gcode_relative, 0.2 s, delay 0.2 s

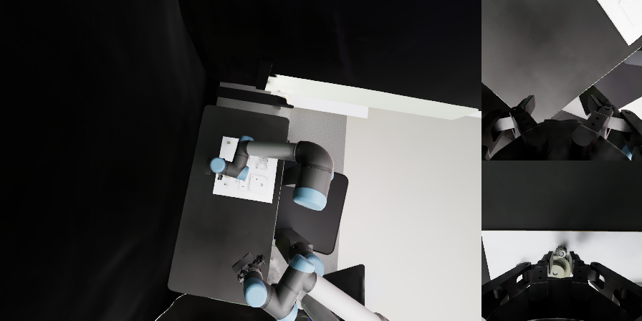R 565 -183 50, 0 0 -100, 2 -100 0, 28. L 326 253 293, -1 2 -100, -67 -74 -1, 85. Camera 434 -82 1293, 2 -14 -99, -99 -16 0

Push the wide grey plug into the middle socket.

T1 G91 G1 X-2.2 Y-47.5 Z1.0 A0.0 B0.4 C-0.6 S28.2
